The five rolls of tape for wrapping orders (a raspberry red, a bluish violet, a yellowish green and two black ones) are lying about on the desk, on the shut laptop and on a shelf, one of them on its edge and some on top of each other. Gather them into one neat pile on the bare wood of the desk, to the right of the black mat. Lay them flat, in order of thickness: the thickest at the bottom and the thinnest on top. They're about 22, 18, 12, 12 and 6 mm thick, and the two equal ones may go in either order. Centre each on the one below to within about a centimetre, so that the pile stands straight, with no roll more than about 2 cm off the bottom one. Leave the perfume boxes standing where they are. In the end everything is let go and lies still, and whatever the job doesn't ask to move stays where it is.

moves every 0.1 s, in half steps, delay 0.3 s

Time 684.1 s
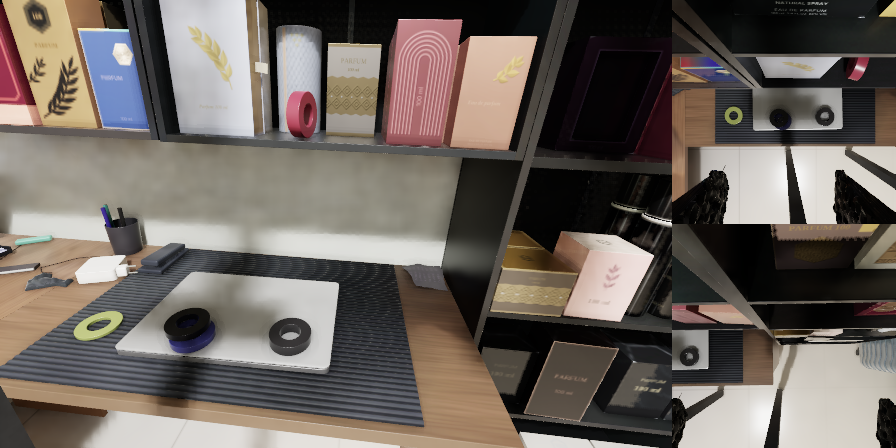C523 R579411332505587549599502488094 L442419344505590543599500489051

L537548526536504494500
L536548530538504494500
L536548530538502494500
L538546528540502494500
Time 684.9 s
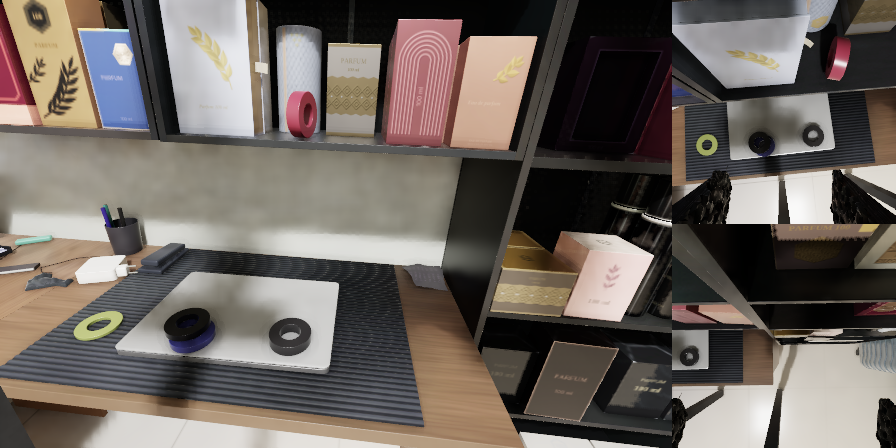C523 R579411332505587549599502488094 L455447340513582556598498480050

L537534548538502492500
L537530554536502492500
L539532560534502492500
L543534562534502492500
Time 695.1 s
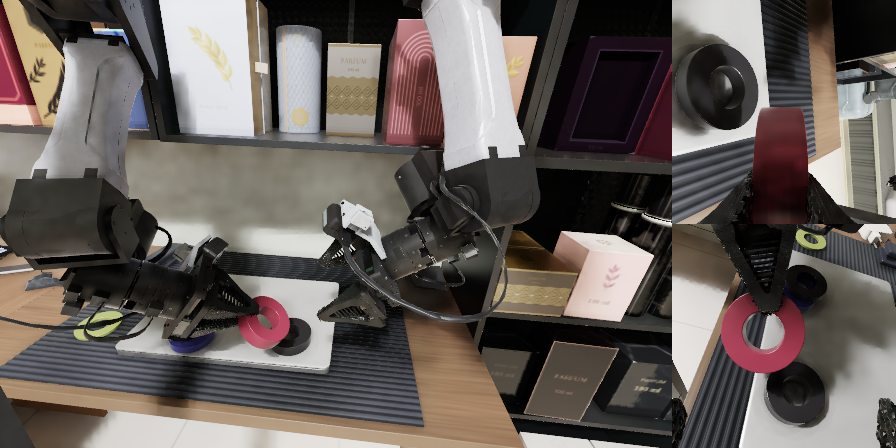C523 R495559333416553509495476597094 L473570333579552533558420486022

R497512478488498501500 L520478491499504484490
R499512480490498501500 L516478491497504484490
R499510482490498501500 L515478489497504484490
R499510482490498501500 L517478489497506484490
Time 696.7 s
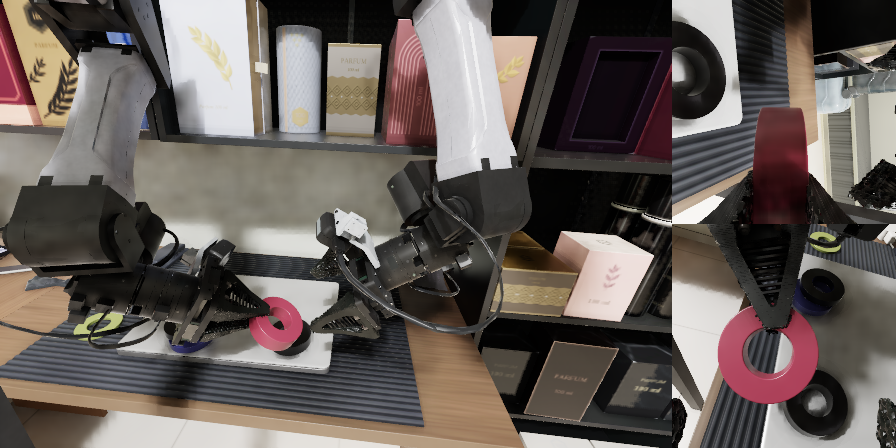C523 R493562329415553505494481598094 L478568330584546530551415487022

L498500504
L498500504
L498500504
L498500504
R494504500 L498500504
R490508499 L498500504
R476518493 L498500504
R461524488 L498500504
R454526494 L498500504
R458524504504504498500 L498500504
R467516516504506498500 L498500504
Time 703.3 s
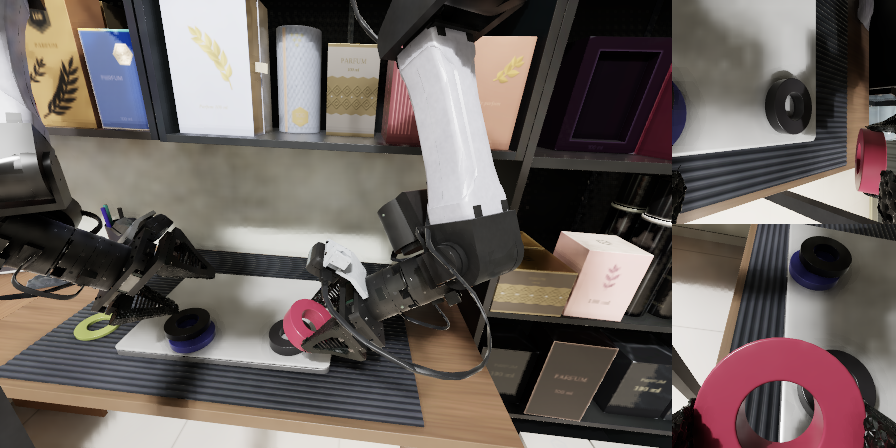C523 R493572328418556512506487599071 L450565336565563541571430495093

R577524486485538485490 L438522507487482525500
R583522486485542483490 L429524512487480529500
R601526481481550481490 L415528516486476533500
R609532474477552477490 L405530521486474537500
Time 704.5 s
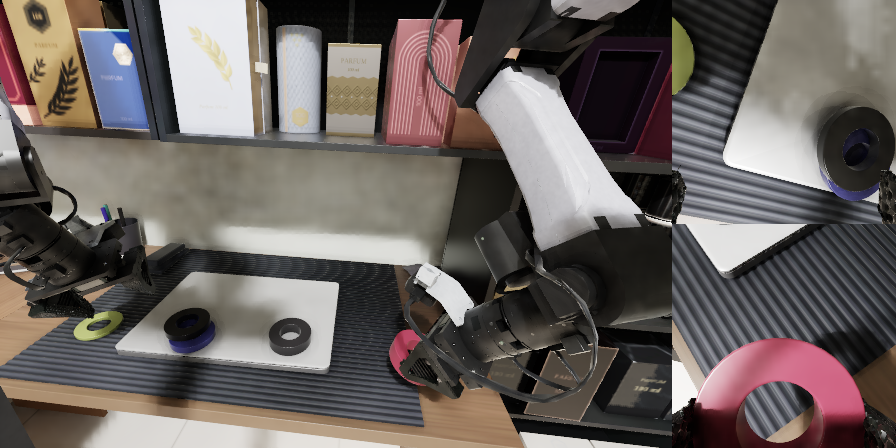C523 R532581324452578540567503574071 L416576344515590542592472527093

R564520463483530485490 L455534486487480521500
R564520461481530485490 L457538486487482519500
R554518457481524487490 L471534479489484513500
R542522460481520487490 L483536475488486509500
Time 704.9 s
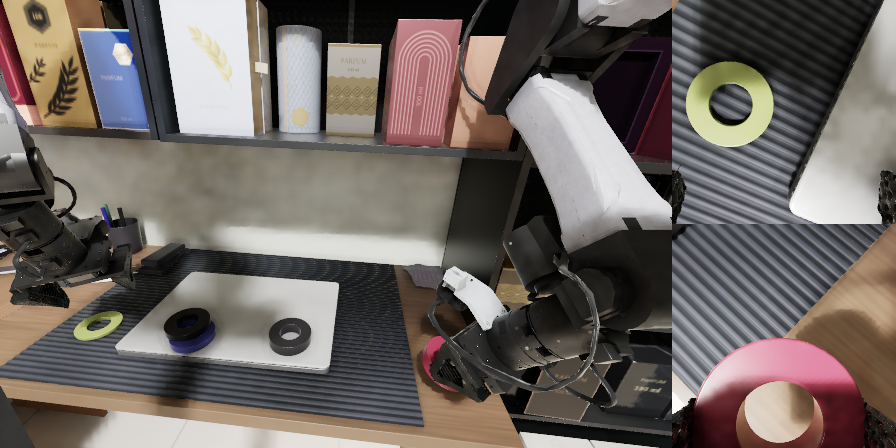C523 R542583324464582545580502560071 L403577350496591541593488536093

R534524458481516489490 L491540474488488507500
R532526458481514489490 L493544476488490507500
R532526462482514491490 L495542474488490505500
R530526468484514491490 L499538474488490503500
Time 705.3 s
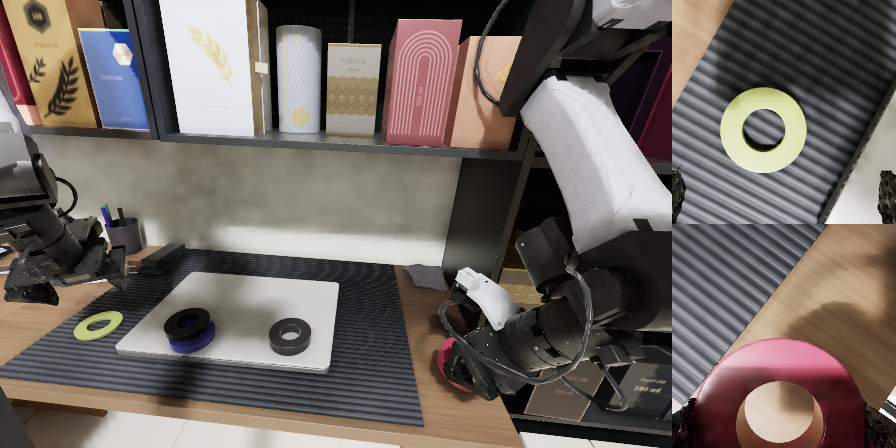C523 R548584324472584547586500551071 L397579352488591540591494540093

R525522471485512491490 L505534472488492501500
R521524473486508493490 L510538469488492499500
R519526473486508493490 L514542467488494497500
R517526475486506493490 L516544467488494497500
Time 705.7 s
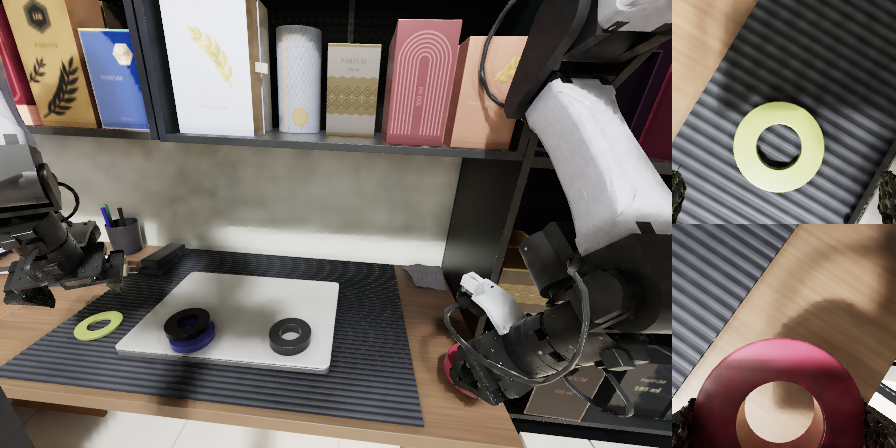C523 R550585323475585546588500547071 L394581354484590540591498542093

R517522471486506493490 L518538465486494497500
R514520465486506493490 L518532465486494497500
R514518465486506493490 L518530465488496497500
R514516465486504493490 L516528467488496497500
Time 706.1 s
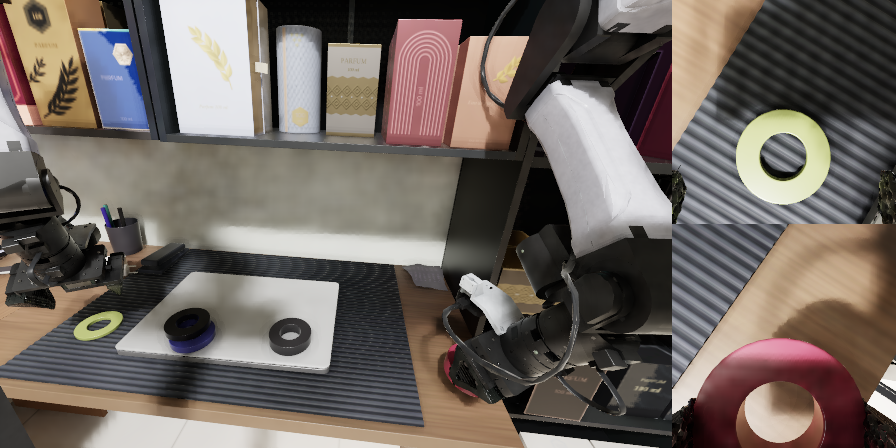C523 R551587325476585546589500546071 L393583355483590540590498543093

R514514469488504493490 L516528467488496497500
R514514469488504493490 L516524469490496497500
R513512473490504495490 L511516477492496498500
R509510478492502496490 L505506490
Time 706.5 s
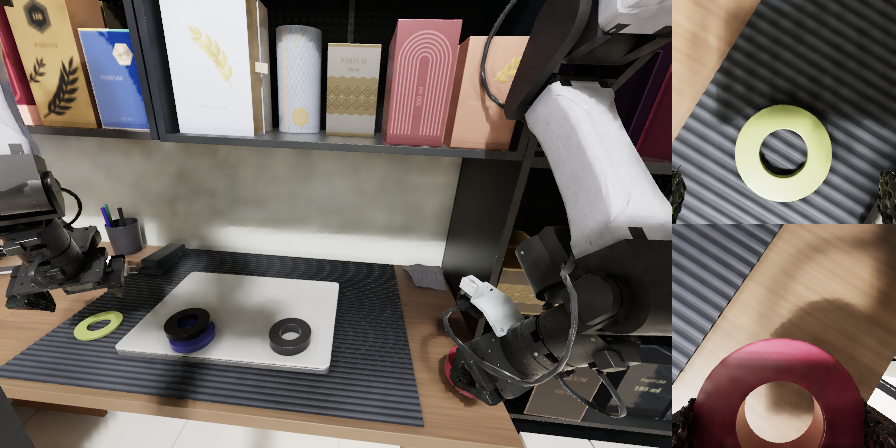C523 R551587324477586545589500545071 L393584354483591539590499543093

R505506484494502498490
R504502492
R502498496
hold
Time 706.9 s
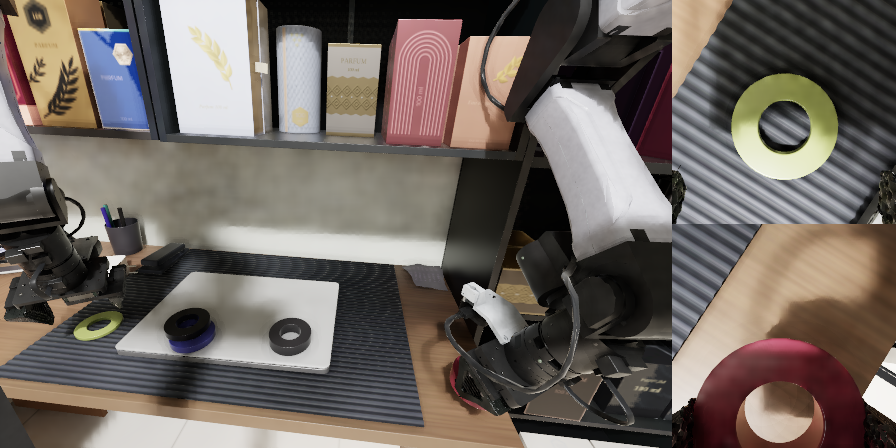C523 R553589321479588542590500544071 L395587350483592534589500545093

hold
hold
hold
hold
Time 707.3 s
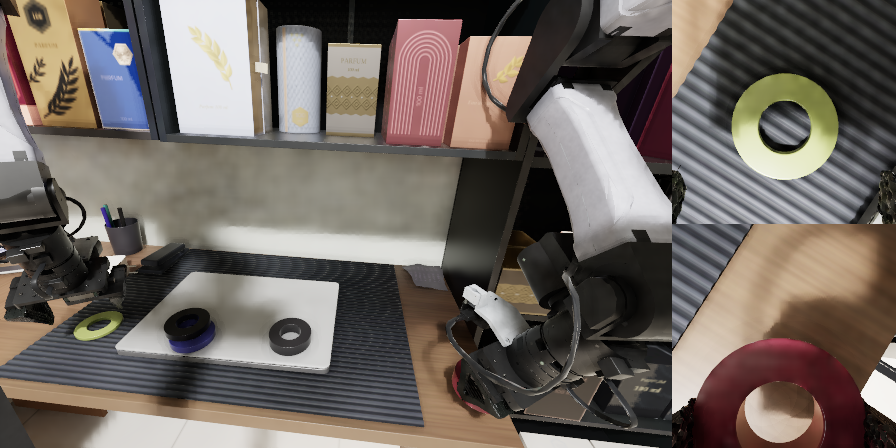C523 R553589321480589542590500543071 L395587350483592534589500545093

hold
R498498504
R498498504
R495502510 L498504504
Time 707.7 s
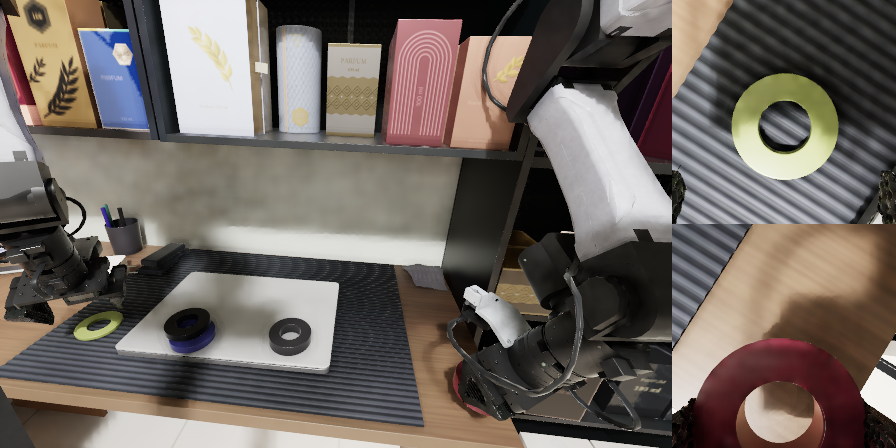C523 R553589320480589541590500543071 L395587350483592534589500545093

R493504516 L498508508
R486512533 L495520516
R482520545 L493532520
R481520549 L495534514
R486520541 L500536504
R491522528 L502536500
R493522526 L502534502
R493520520 L502530502
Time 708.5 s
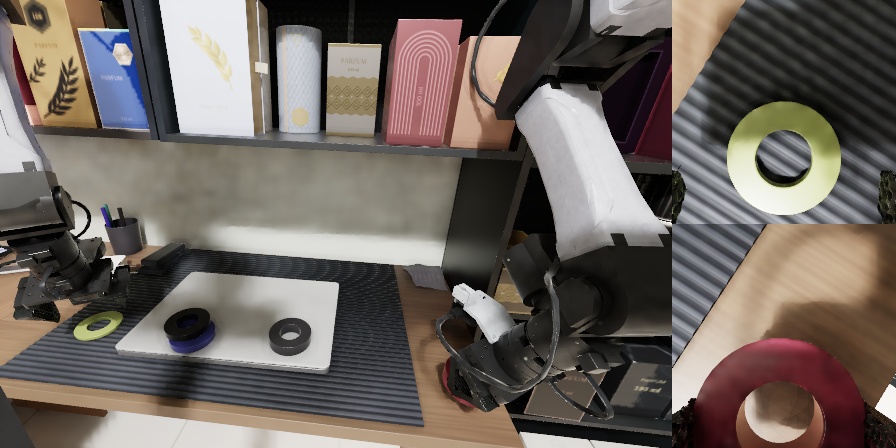C523 R551591324479589542590500544071 L393590354482591536589500545093

R493522512 L502526502
R494520504 L500520500
R494522502 L500520500
R496522502 L500522500
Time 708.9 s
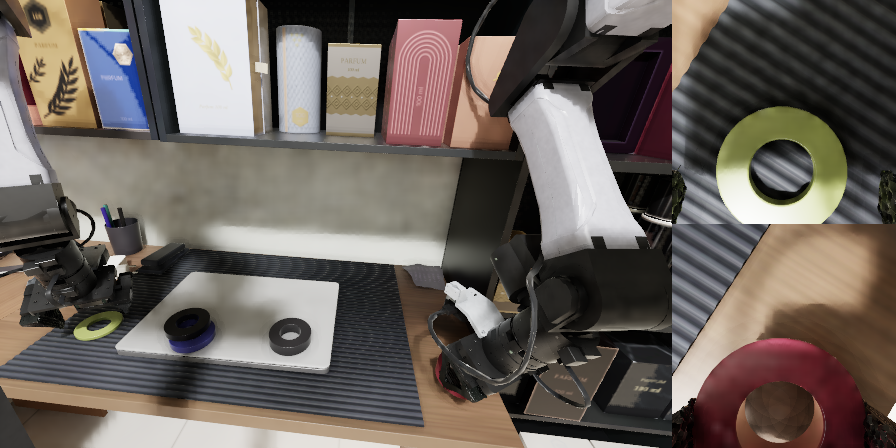C523 R550593328479588542590500544071 L393594355482592536589500545093

R496522502 L500524500
R496518502 L502518498
R496512502 L504514496
R496510504 L502510496
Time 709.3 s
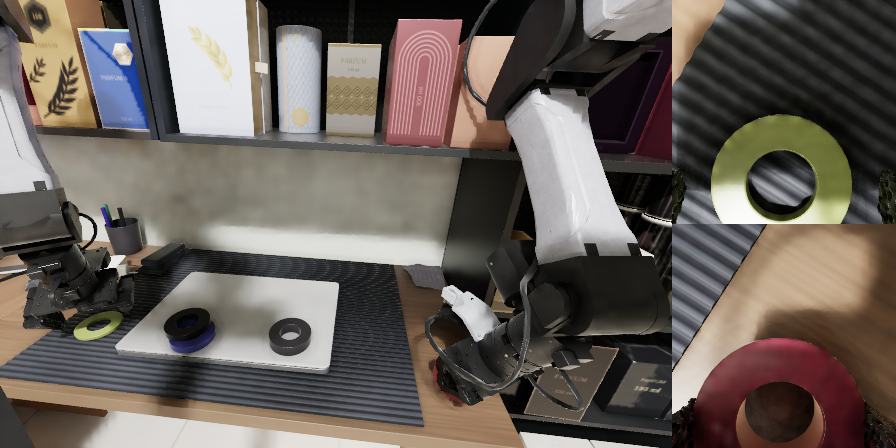C523 R550596329480589542590500543071 L393596356482592536589500545093

R496508506 L502508498
R496508506 L502508498
R496508506 L500508498
R498506502 L500508498
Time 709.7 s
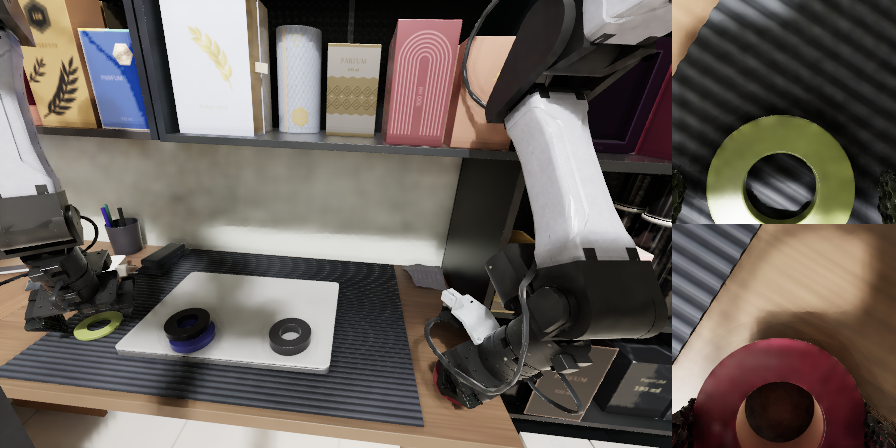C523 R550596328480589541590501543071 L393597356483592535589500545093

L502506496
L502502498
hold
hold
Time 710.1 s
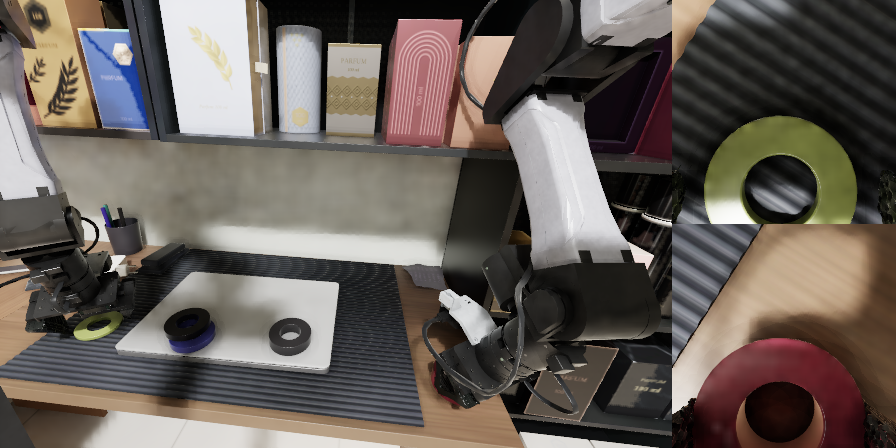C523 R549597329480589542590500543071 L393598356483592535589500545093

hold
R500500500500498500524 L498500500502500500461
R500500500500498500524 L498500500502500500461
R500500500500498500518 L500500500502500500479
L500500502502500500485
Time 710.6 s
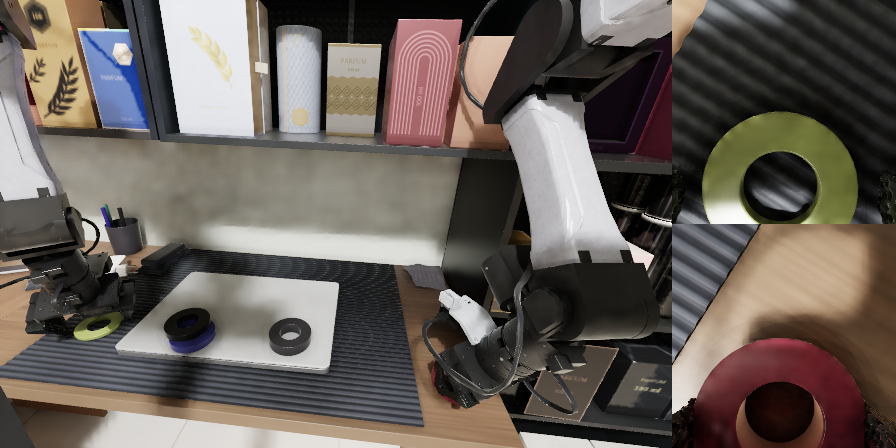C523 R549597329480589541590500543074 L393598356483592534589500545084

L498500500502500500485
L498500500502500500485
R499480518508500500500 L489476517506500504490
R498458538514500501500 L478454533512502507490
R502440532514500501500 L483438527512504507490
R503424528514500501500 L485420525510508507490
R490414541518496501500 L499416522510520505490
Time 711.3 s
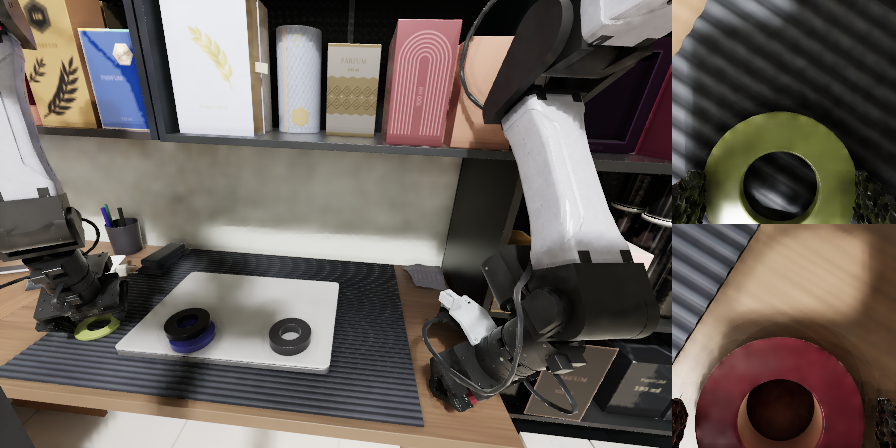C523 R549597328480589541590500543093 L393598355483592534589500545070

R479412549520494501500 L509420522510532505490
R456428546514492501500 L523424523512546505490
R436444539508490500500 L537428518512556505490
R422456546506492500500 L539428522514562503490
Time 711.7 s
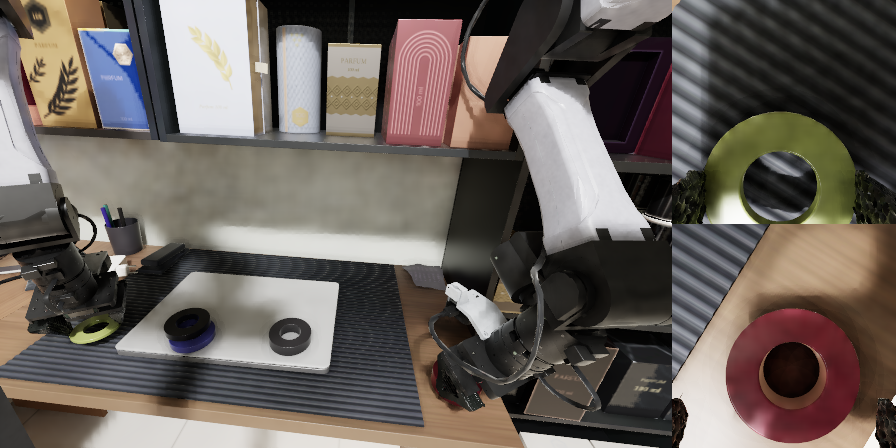C523 R549591325480590539590501543093 L398593350485594531590500543070

R421460550506496500500 L539426526516564503490
R448468543 L522438537518552505490
R448472539502504500500 L526438537520552505490
R440476537500502500500 L536440532518556505490
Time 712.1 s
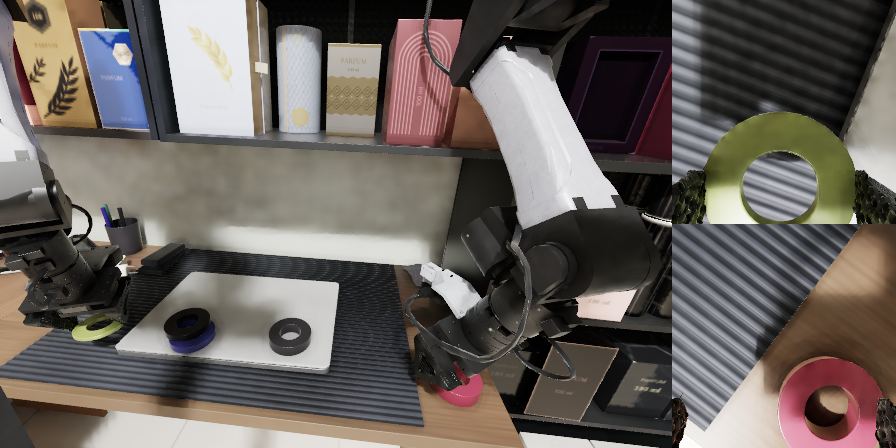C523 R539585328476589539585500552093 L406587345494595532597498523070

R426474540500500500500 L555442521516564503490
R414470541502496500500 L567448519516568503490
R414470545502498500500 L571458512516568501490
R418472540500498498500 L574464506514568499490
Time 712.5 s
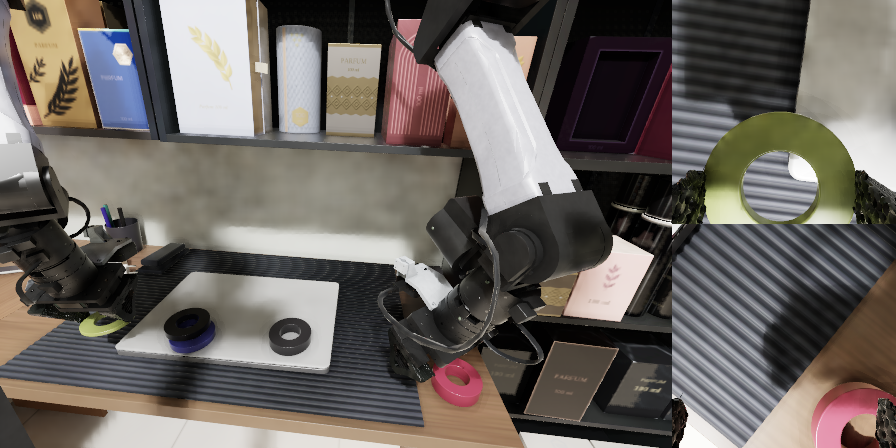C523 R530583328476590536583501556093 L412583342502594534600497501070

R420474536500498498500 L573464508514566499490
R422474534498498496500 L571466512516564501490
R418470536500496498500 L559472523516556499490
R414466541500496498500 L546480532516546499490
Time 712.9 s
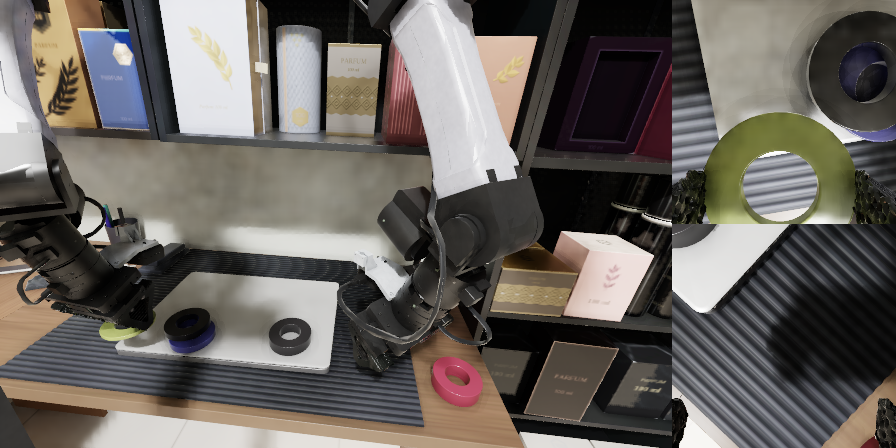C523 R517582330474591533579501561093 L424581338513594531596496471070

R410460545502496498500 L526488537514532499490
R410460545502496498500 L516492537512522497490
R434464539 L510492530510514495490
R442468537502500500500 L511492519506512494490
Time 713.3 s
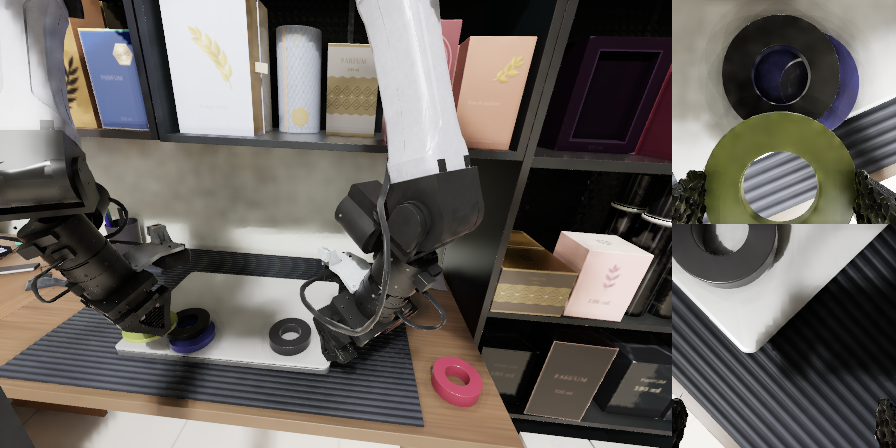C523 R506581332473592529575501566093 L433580337520594529586498449070

R450474533 L515490509504510494490
R446474535502500500500 L516490503504510492490
R452472533 L518490501504510492490
R460478530 L518490501502510492490
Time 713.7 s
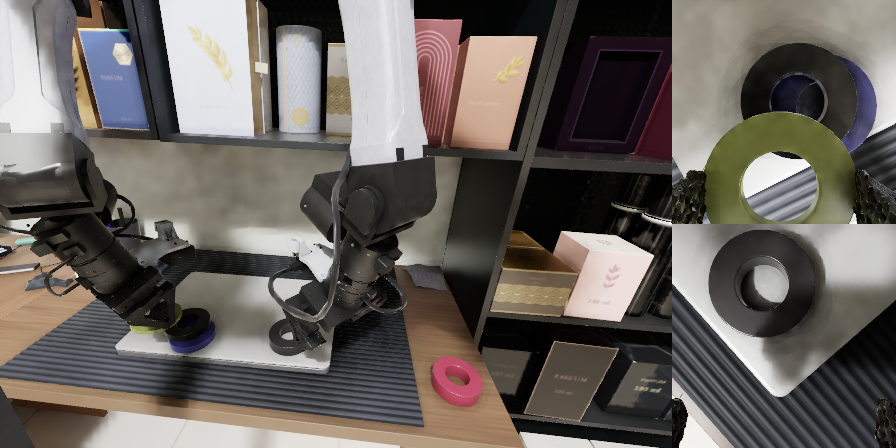C523 R497580334473593527573501569093 L432580342519593532584502446070

R467484528 L514492499502508494490
R466486532 L512492499500504496490
R467490528504502502500 L508494500
R477496519 L504494500
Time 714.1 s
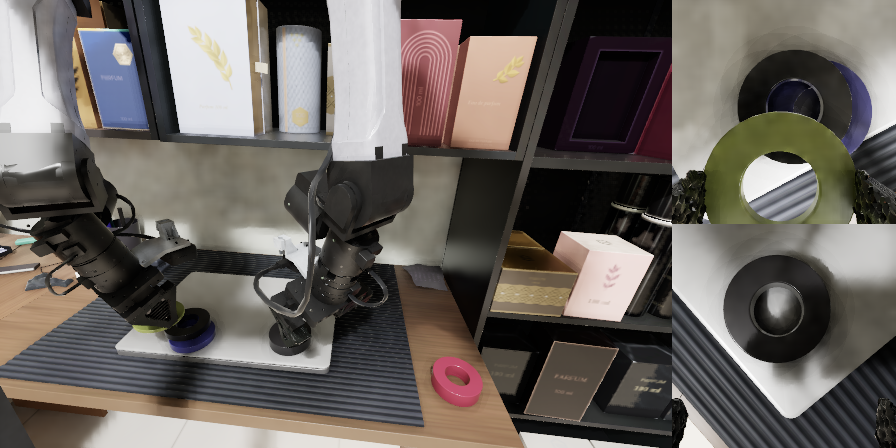C523 R492580336474593526571501570093 L433580342521592533583501444070

R487504511 L500494502
R492512506 L496494504
R498514502 L494496506
R502514498 L495496510
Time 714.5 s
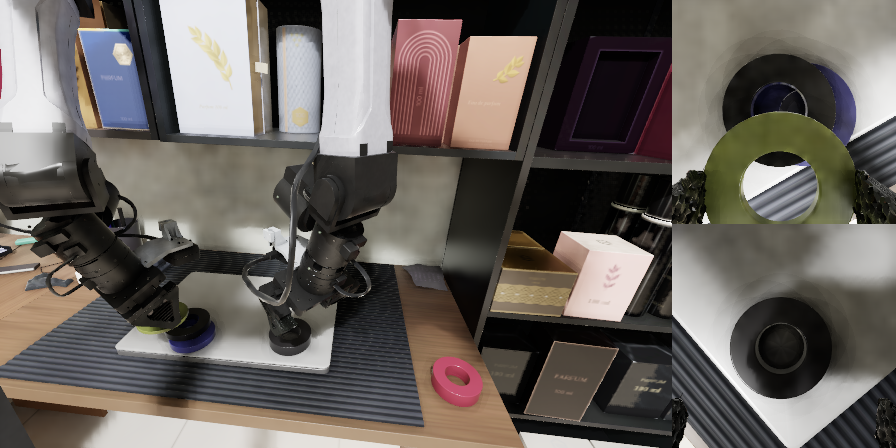C523 R487579340472592527571501570093 L434580341523592532582499442070

R504508498 L493496510
R502506500 L494496508
L496498506
hold
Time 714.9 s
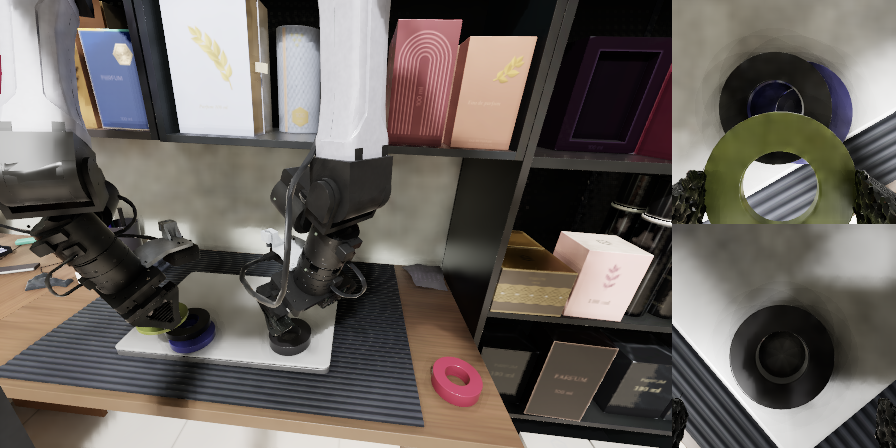C523 R486580341472592527571501570093 L434579341523592531582499442070

hold
hold
hold
hold
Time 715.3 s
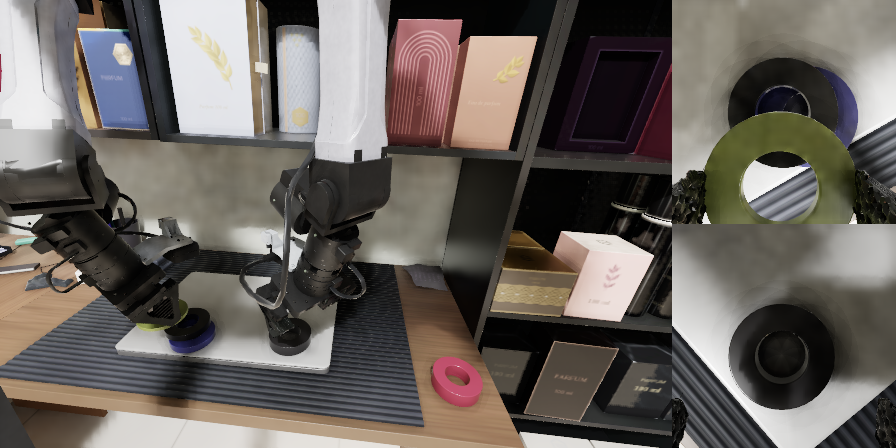C523 R486580341472592527571501570093 L434579342523592532582500442070

hold
hold
R496506502 L502504504
R494512504 L507506510
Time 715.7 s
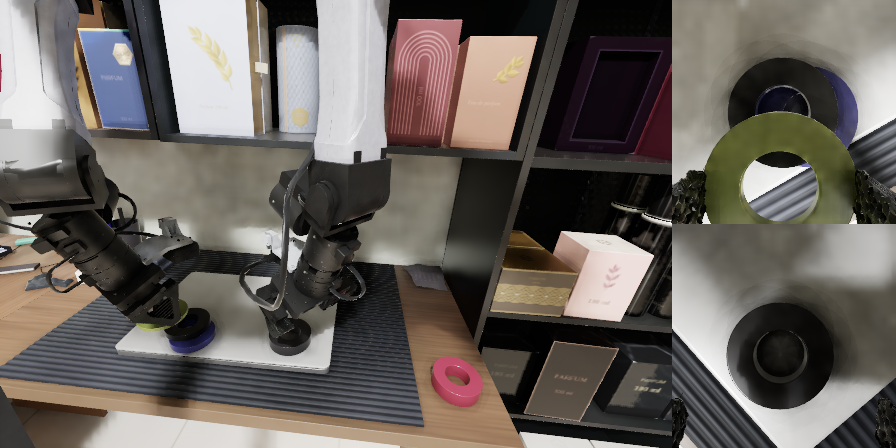C523 R487581341473592528572500569093 L434579342523592532582500442070

R490528509 L515514523
R489538511 L520520531
R490536507 L515522527
R494530502 L511528509
R496524502 L507534490492494500490
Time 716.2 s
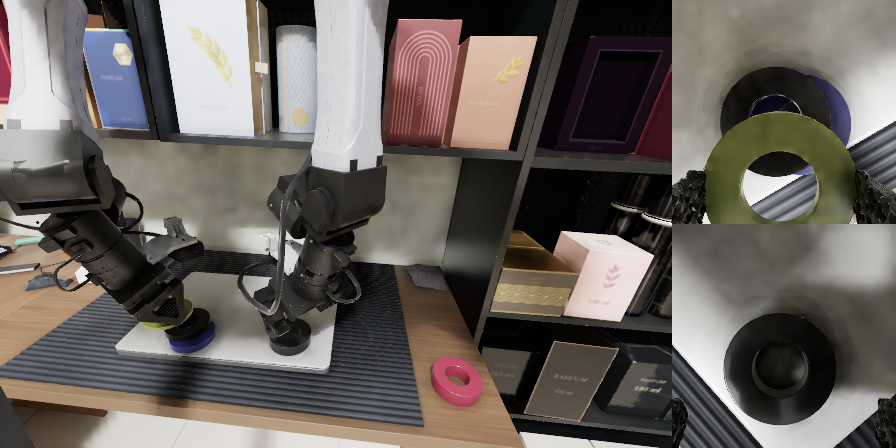C523 R485583342472592528572500569093 L436579344524592532581499441070

R494522506 L507538480490494501490
R494520504 L509540476490496501490
R496518504 L511540471490496501490
R500514500 L508536470490496501490
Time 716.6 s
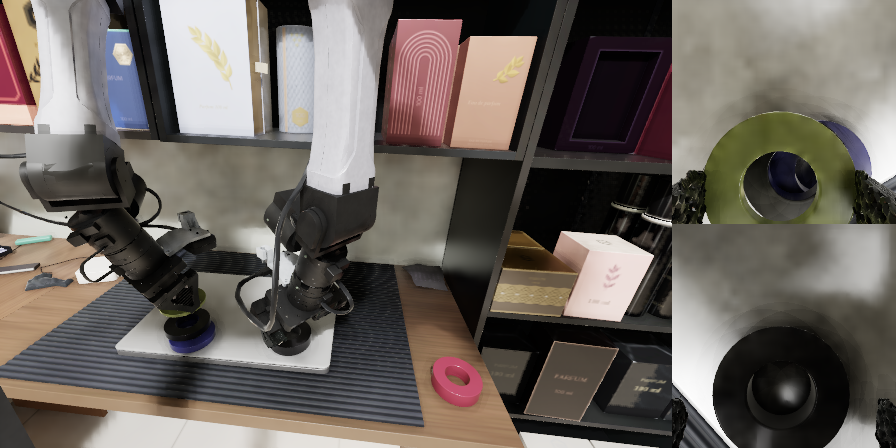C523 R483589344473592528572500569093 L438579351524590535581502441070

R498512502 L504536470490496501490
R498512502 L502538470492496502490
R496512504 L502540470492498502490
R498508502 L502536468492498502490
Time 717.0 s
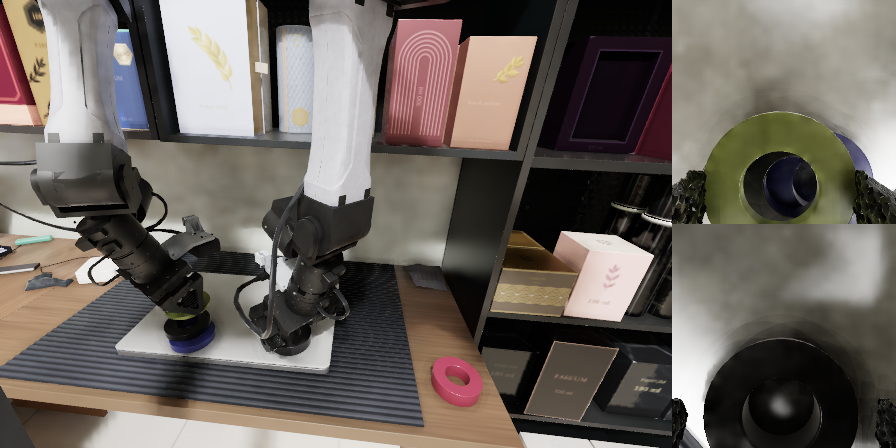C523 R483591344473592528572500569093 L439582352525591535581501441070

L502530470492498502490
L501526472492498502490
L501524472492498502490
L501524472492498502490
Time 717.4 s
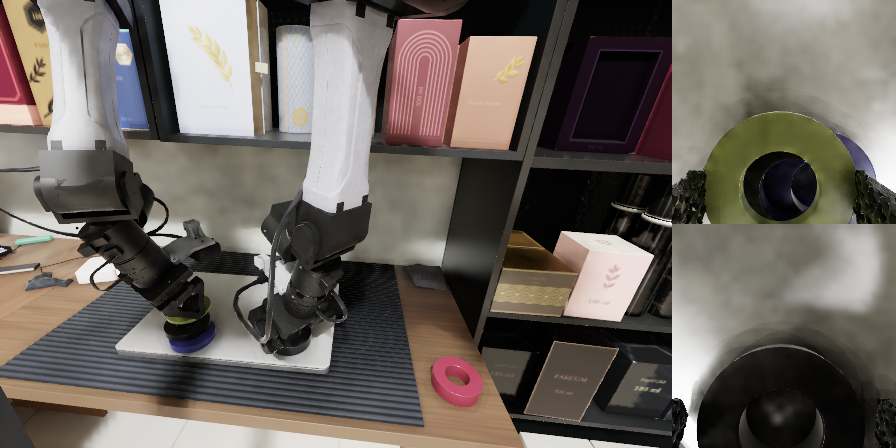C523 R482593345473592528572500569093 L439583352525591534581500441070

L501524472492498502490
L501522474494498502490
L501514480
L500506494
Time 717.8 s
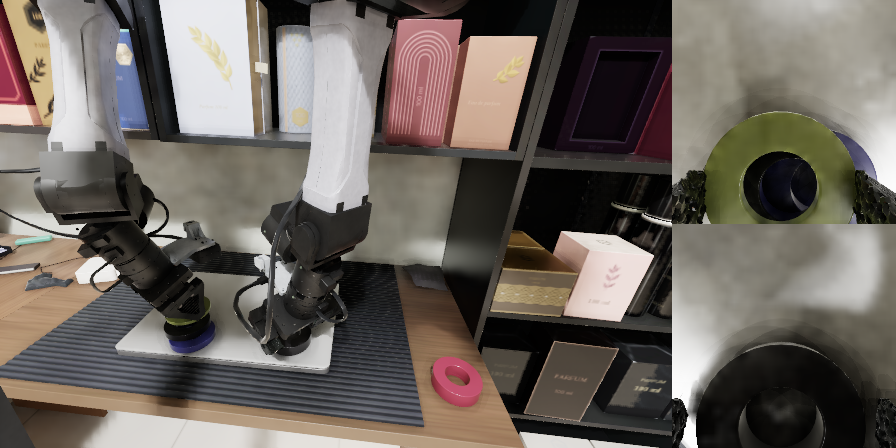C523 R482593345473592528572500569093 L439584351524591534581500442070

hold
L498498506
L498498506
L500498504
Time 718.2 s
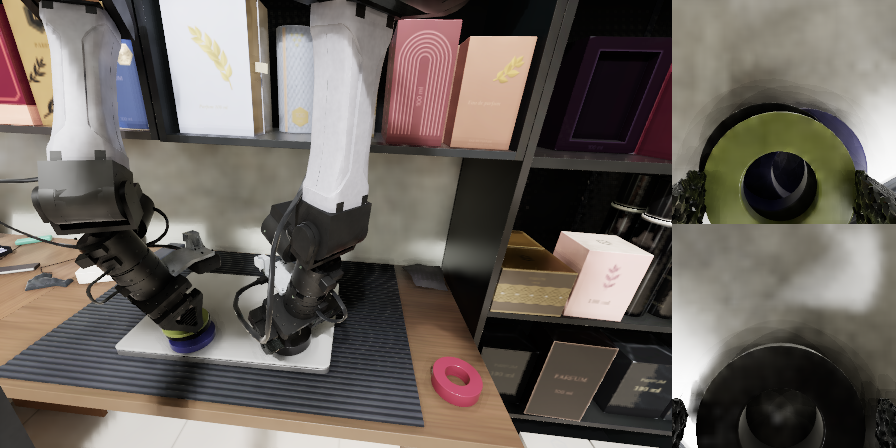C523 R482593345473592528572500569093 L439587347524592531582499442070

L500498504
hold
R500500500502500500461 L500498502500500500525
R500500500502498500461 L500498502500500500525
R500500500500500500480 L500498502500500500518
R500500500500498500484
R500500500500500500484
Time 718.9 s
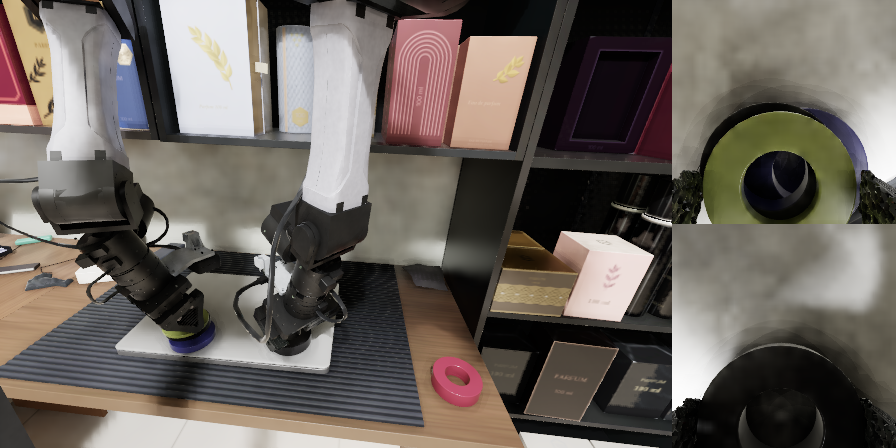C523 R482593345473592528572500569073 L439587348523592531582499442084

R500500500500500500484
R487476513506500506490
R473452527511500509490
R473452525511500509490
R483440521508500508490
R485424523509502510490
R501414524511508509490
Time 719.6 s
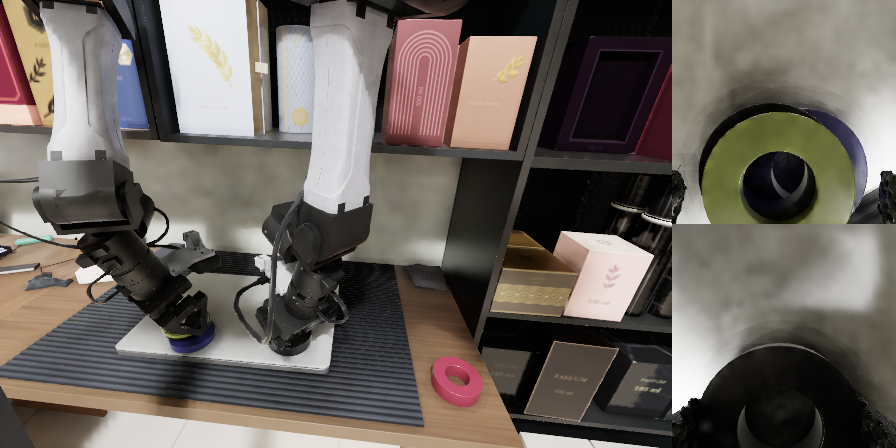C523 R483593344473592528572500569071 L439587348523592531582499442093

R508410534513512513490
R522416537515518515490 L500502502
R538428536515524515490 L502506502
R522440543515520515490 L500506502
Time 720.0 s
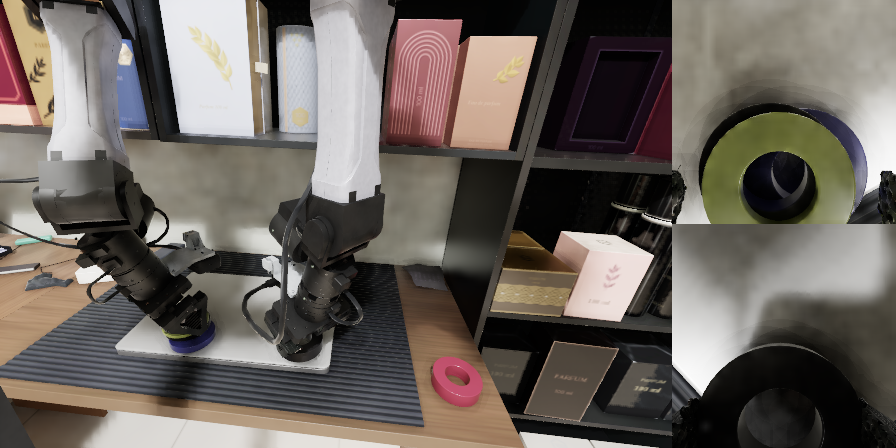C523 R488590339476594525572500569071 L439587348523592531582499442093

R524444541515522515490 L504512500
R526440541517522515490 L508518494
R514442541517518515490 L507518490
R524446541515520513490 L511520481
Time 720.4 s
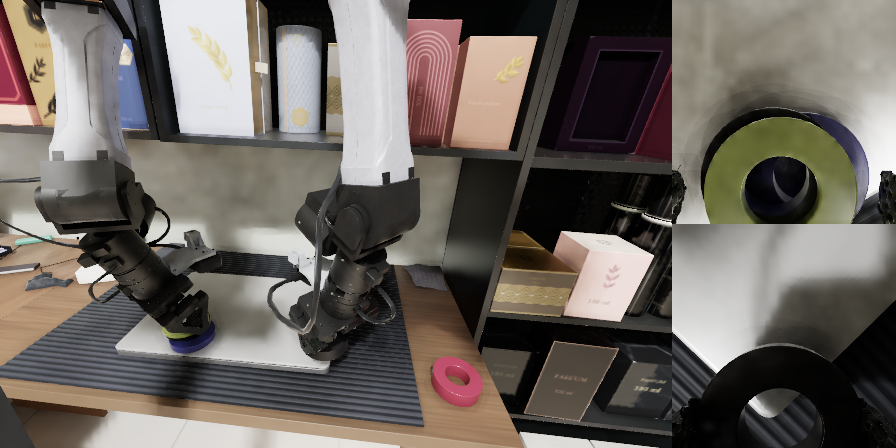C523 R498586337478594527578500563071 L439587348523592531582499442093

R530450538515522511490 L511522479
R526452535513520511490 L509520482
R538456528513520509490 L507522486
R543460526510522507490 L503524490
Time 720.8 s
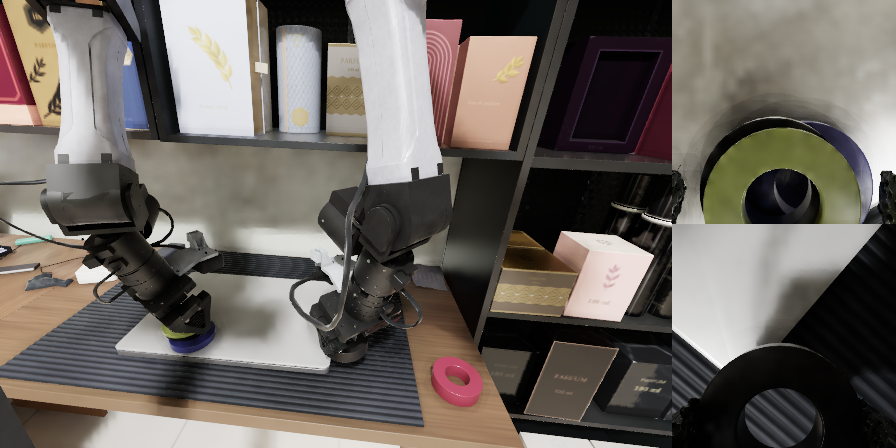C523 R506585335479593530582500557071 L440588349523592531582499442093

R532460530513518509490 L502524492
R539468524510520507490 L502522492
R547474516510520505490 L503520490
R545478512510518505490 L503518490
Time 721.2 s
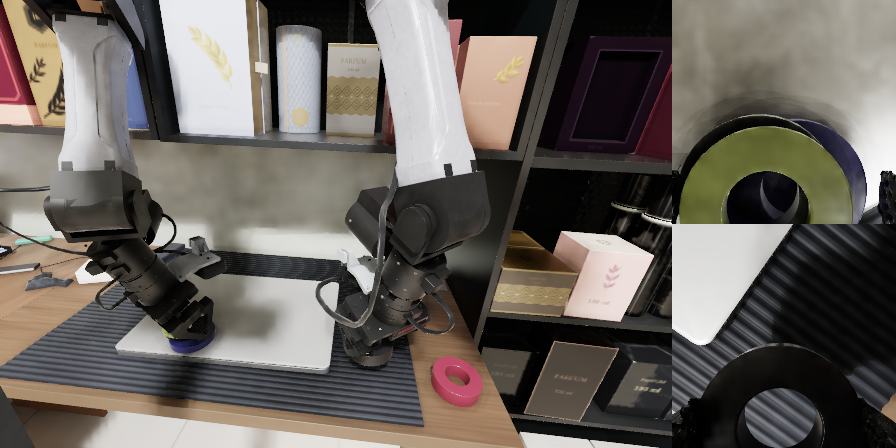C523 R516584332483594530587500550071 L441590348524592531582498442093

R558482505508522504490 L503514488
R570488498508524504490 L503512488
R584492490506526504490 L501512488
R593494481504526502490 L503512488
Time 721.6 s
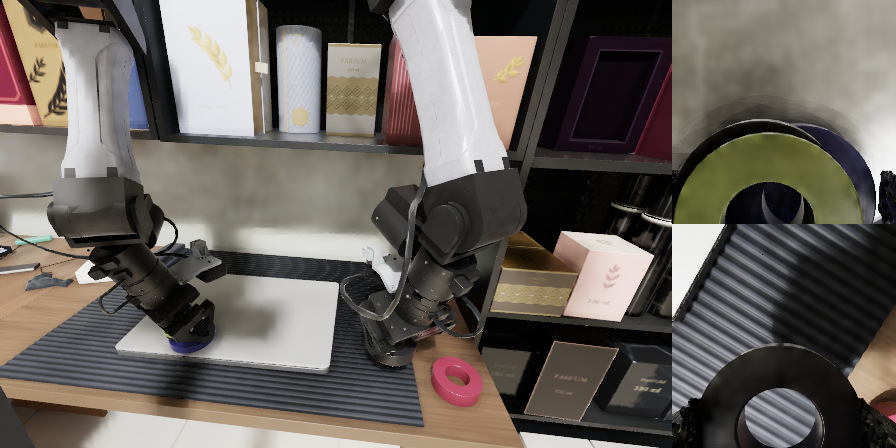C523 R523582332485593533591500542071 L441591348523592531582499442093

R589494481506524502490 L503512488
R577492488508520504490 L501508488
R548490498508510504490 L500504496
R536500502508506504490
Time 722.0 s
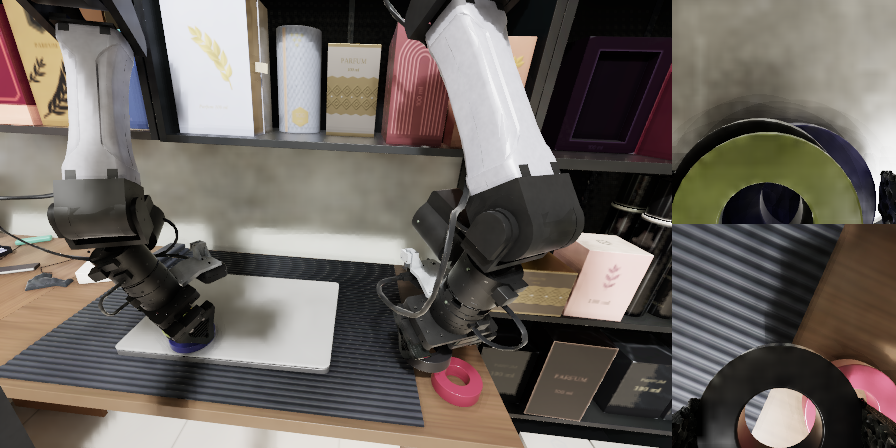C523 R537583329490593535596500528071 L441592348523592531582498442093

R526508507508504504490
R520512505506502504490
R511514509506502504490
R499512518506498506490
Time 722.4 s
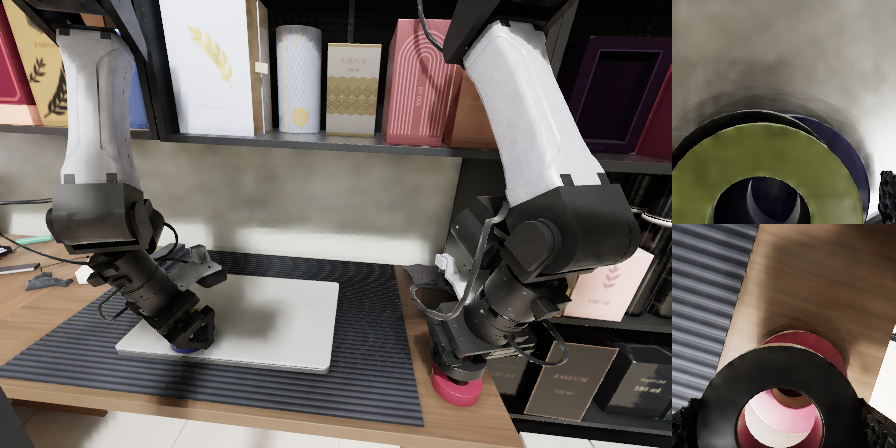C523 R547584328494593537598498519071 L442593347523592530582498442093

R495514520506498506490
R495512516506498506490
R496512508502498506490
R496506502
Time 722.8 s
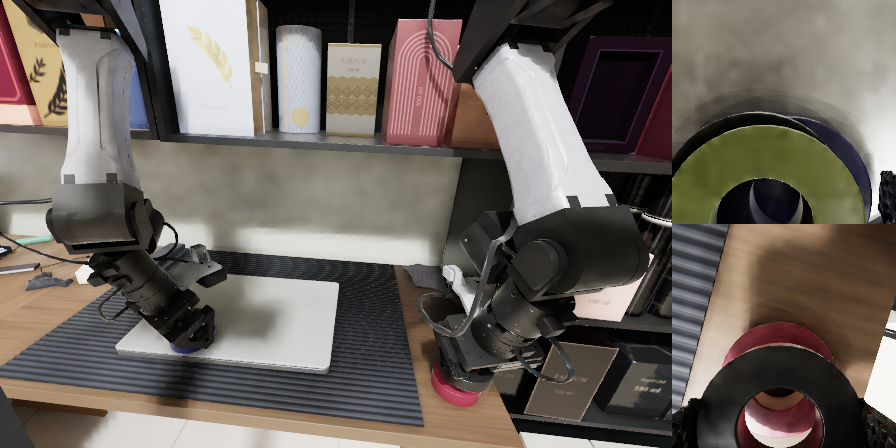C523 R550588328496593538598498517071 L442593347523592531582499442093

R496506504
R496508504
R496510500
R498506496
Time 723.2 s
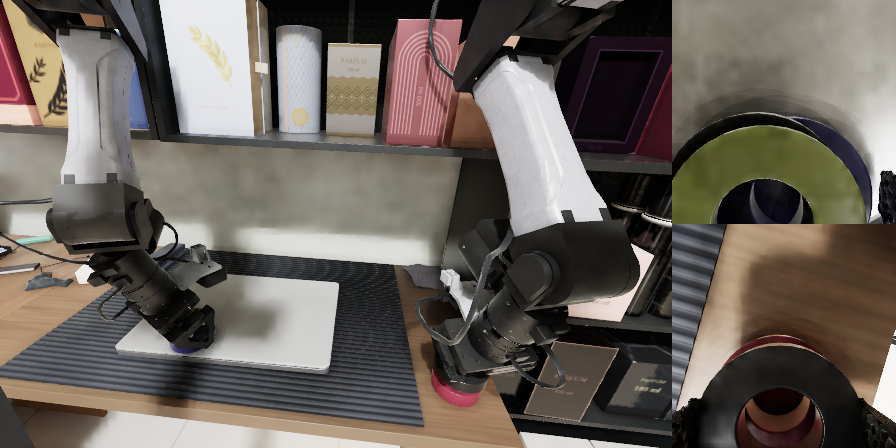C523 R550591329495592539599498517071 L442593347523592531582499442093

R498502496
R498498494
R498498494
R498498494
